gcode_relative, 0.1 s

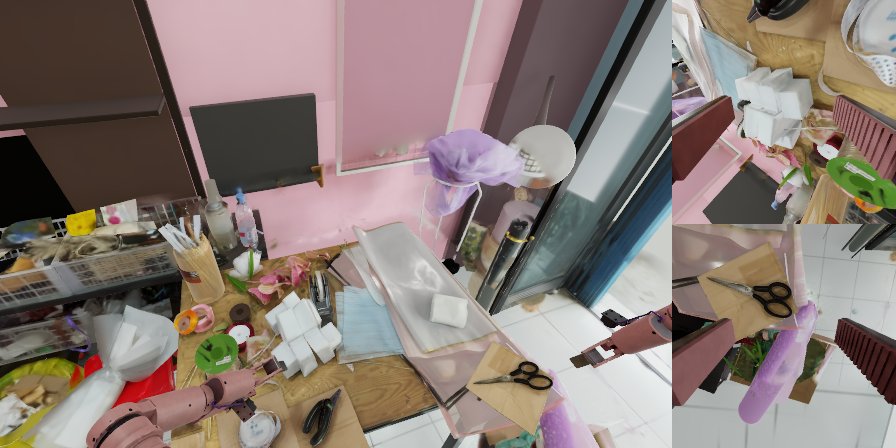R 399 -524 191, 23 10 -97, 40 -92 0, 80. L 375 141 146, 54 -37 -76, -30 76 -58, 81. Base. Camera 57 0 823, 78 0 -63, 0 -100 0

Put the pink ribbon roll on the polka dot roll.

T1 G91 G1 X0.0 Y0.0 Z0.0 A0.0 B0.0 C0.0 S81.4
T2 G91 G1 X13.6 Y17.3 Z6.7 A-5.3 B6.4 C9.3 S81.4
